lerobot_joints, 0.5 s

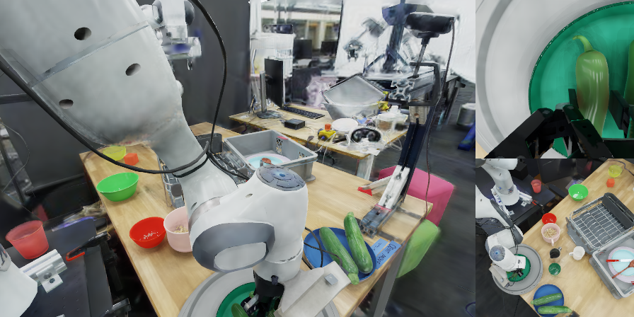R joints -58 40 20 -123 -24 157 -110, 450 -298 29, 0 6 -100, -100 0 0, 37. Camera 241 -523 534, 50 75 -43, 82 -58 -5
{"j1.pos": -57.6, "j2.pos": 39.7, "j3.pos": 20.2, "j4.pos": -122.8, "j5.pos": -24.2, "j6.pos": 157.2, "j7.pos": -109.5, "grip.pos": 42}

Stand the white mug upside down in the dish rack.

{"j1.pos": -62.3, "j2.pos": 32.4, "j3.pos": 26.6, "j4.pos": -126.2, "j5.pos": -19.6, "j6.pos": 152.4, "j7.pos": -110.4, "grip.pos": 42}
